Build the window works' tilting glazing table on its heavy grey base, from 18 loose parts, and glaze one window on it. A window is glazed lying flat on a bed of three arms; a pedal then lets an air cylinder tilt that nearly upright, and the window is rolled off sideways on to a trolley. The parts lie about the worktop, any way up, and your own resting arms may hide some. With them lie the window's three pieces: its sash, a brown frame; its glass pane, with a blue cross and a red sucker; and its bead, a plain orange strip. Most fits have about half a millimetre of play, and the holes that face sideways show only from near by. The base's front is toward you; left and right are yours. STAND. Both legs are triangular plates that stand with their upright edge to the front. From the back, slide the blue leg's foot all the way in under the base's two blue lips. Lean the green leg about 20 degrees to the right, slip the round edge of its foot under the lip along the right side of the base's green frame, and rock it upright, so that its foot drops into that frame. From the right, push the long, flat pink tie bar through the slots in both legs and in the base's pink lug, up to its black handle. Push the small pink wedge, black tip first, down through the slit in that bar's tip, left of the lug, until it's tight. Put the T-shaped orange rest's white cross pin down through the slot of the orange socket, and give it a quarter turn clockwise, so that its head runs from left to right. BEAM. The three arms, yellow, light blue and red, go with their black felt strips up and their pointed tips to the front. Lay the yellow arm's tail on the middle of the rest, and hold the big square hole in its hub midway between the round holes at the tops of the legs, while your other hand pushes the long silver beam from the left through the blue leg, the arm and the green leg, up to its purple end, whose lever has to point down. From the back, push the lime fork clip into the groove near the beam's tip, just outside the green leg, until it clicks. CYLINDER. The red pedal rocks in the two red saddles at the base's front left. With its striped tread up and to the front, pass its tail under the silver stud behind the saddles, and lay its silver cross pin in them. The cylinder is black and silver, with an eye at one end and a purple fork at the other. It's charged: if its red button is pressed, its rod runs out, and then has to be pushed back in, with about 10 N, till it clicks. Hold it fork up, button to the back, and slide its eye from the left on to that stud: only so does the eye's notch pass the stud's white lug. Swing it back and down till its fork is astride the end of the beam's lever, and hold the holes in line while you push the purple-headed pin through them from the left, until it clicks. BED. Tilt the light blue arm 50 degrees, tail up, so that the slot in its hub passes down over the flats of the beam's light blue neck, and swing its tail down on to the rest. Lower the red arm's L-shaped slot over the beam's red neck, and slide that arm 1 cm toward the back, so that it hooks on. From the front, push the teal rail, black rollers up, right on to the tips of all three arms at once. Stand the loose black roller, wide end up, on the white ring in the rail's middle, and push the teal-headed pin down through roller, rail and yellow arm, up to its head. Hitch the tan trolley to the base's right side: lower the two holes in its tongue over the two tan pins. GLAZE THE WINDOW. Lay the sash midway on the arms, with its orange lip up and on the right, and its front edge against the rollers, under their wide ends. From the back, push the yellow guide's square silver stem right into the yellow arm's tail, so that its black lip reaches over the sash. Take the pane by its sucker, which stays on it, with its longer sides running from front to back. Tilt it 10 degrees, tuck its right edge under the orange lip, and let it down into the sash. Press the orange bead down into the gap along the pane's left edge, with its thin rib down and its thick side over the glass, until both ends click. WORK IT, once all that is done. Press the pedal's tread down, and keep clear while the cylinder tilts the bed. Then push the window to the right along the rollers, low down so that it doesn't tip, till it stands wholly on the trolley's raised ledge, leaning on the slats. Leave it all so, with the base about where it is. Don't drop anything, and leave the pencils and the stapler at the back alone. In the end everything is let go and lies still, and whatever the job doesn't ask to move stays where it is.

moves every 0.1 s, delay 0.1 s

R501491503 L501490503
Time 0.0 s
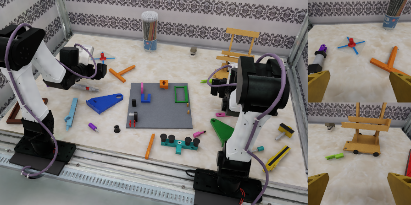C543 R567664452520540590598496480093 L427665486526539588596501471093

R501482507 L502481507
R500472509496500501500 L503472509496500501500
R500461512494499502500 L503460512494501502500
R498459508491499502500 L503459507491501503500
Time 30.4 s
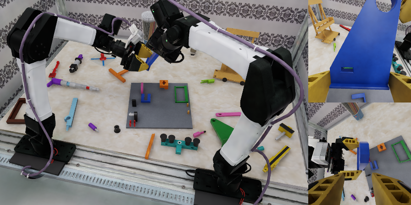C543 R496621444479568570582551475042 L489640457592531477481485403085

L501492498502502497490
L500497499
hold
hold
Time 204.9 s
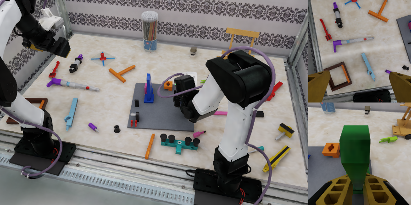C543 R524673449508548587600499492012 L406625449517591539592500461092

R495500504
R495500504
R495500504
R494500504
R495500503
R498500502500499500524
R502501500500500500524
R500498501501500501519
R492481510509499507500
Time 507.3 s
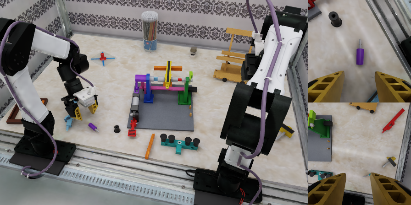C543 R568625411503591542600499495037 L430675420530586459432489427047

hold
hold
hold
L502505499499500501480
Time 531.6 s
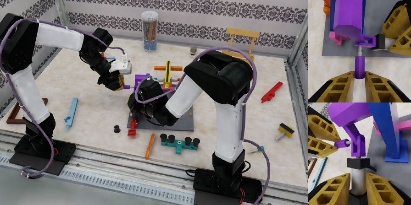C543 R474671437454548575583554517023 L462665449555584500494504400014

L502501501
hold
hold
L502500501499500500490
L502500500498500500490
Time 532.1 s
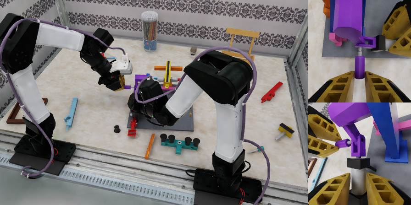C543 R474671437454548575583554517023 L462666449555583500493504400014

L504499500
L506498500498500499490
L508498500
L510497500
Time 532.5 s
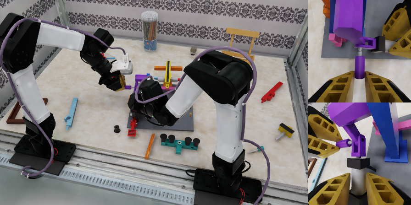C543 R474671437454548575583554516023 L463666449556583499494503400014

L509497500
L508497500
L506497501
L505497501
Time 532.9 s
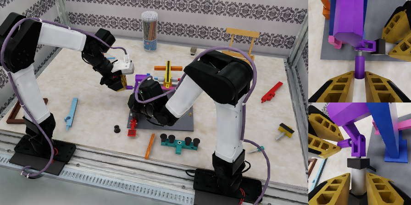C543 R474671437454548575583554516023 L464666449557582498494502400014

L504497501
L503497501
L502497501
L502497501
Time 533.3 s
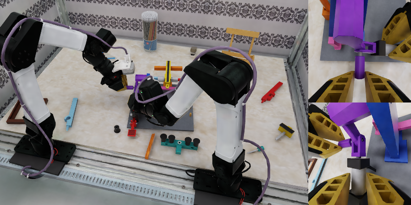C543 R474671437454548575583554516023 L465666449556583498494502400014

L502497501
L502497501
L502497501
L502497501
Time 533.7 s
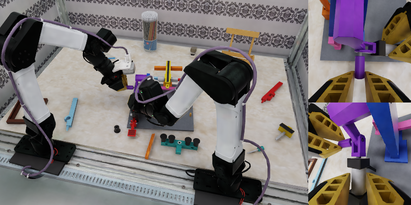C543 R474671437454548575583554516023 L465666449555583498494502400014

L502498501
L502498500
L501498500
L501498501
L501498501
L501498501
L501498500
L501498501
L505497500
L510497500501501498490
L512495500501502497490
L514494500502502496490
L512495501501502496490
L511495501501502496490
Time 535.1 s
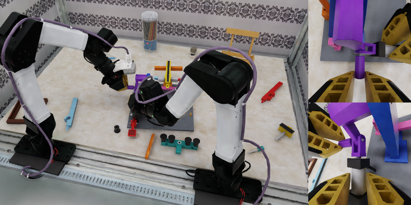C543 R474671437454548575583554517023 L465666449555583498494502400014

L508497501501501497490
L506498501501501498490
L506499501
L504500501500500499490
L503501501500500500490
L503501501
L503501501
L503501501
L503501501
L503501501
L503501501
L503501501
L503501501
L503501501
L503501501
L503501501
L503501501
L503501501
R499499500 L502500501501501500490
R498499499 L501499501502502501490
R498499499500499500490
R498498500 L501500500501503501490
R497498499500499501490 L502499500500503501490
R496497499 L503499500499503500490
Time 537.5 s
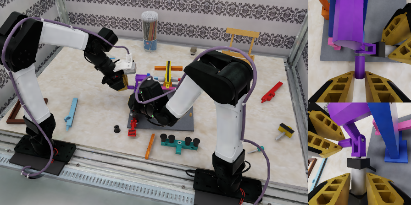C543 R474671437454548575583554517023 L465665449554584497494501400014

R496497499501498501490 L504499499498502499490
R496497499 L505499499497502498490
R495497499 L506499499497502498490
R494496498501497501490 L506498499496503497490
